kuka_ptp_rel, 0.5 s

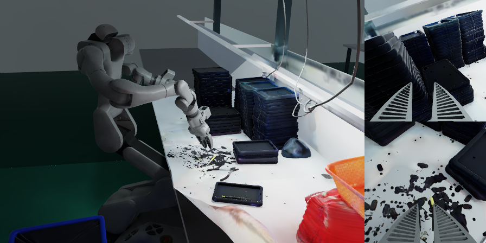R joints -19 -42 -79 -105 55 -57 17, 523 29 66, 19 47 -86, 94 -33 3, 26. L joints 164 15 -15 -169 -15 27 36, 309 407 223, 82 44 -36, 34 -89 -31, 41. Camera 1001 -1668 841, -32 88 -34, 94 34 0

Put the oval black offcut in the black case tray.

R: PTP_REL {A1 2.91, A2 9.42, A3 -3.35, A4 3.80, A5 -7.94, A6 0.27, A7 10.10}
R: GRIP(26.7)
L: GRIP(42.0)
